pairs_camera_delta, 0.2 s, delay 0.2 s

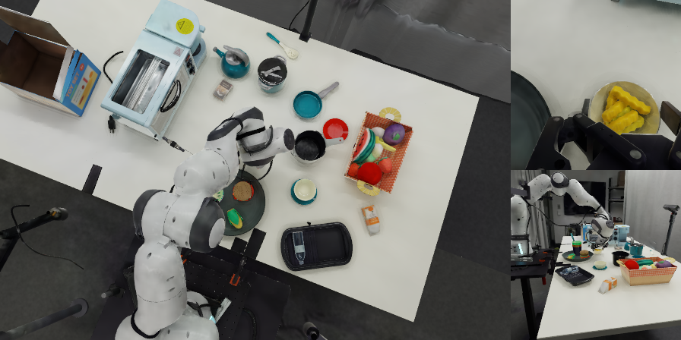R -125 -88 1399, -68 2 73, 16 -97 18, 88. Camera 1395, 0 -17 -98

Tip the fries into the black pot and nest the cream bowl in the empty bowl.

position x=-1 y=+3 z=-2 rotation rx=-0.1 ry=+1.7 rz=+0.9 grip=+1
